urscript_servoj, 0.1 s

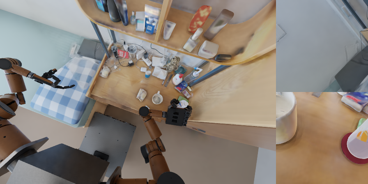R joints 131 -102 70 48 -82 -126 -61, 520 -532 139, 67 -6 -74, 33 91 23, 54, tips -92 -71 151, -114 -137 152, -81 -145 151, -38 -91 42, -19 -109 34. L joints -71 -54 -155 95 -109 -126 -16, 433 510 116, 94 0 -35, 0 -100 1, 151, tips -94 46 167, -183 208 115, -159 231 111, -37 91 42, -18 109 36. Camera 336 -230 1031, 18 6 -98, 34 -94 0
servoj([2.2931, -1.7860, 1.2163, 0.8385, -1.4359, -2.1942, -1.0679]) # right
rq_move(163) # right
set_thumb([-0.092, -0.071, 0.151]) # right
set_index([-0.114, -0.137, 0.152]) # right
set_middle([-0.081, -0.145, 0.151]) # right
set_ring([-0.038, -0.091, 0.042]) # right
set_little([-0.019, -0.109, 0.034]) # right
servoj([-1.2384, -0.9478, -2.6974, 1.6530, -1.8994, -2.2044, -0.2872]) # left
rq_move(0) # left
set_thumb([-0.094, 0.046, 0.167]) # left
set_index([-0.183, 0.208, 0.115]) # left
set_middle([-0.159, 0.231, 0.111]) # left
set_ring([-0.037, 0.091, 0.042]) # left
set_little([-0.018, 0.109, 0.036]) # left

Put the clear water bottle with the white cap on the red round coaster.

rq_move(124) # right
set_thumb([-0.094, -0.068, 0.154]) # right
set_index([-0.124, -0.151, 0.155]) # right
set_middle([-0.099, -0.168, 0.151]) # right
set_index([-0.183, 0.207, 0.115]) # left
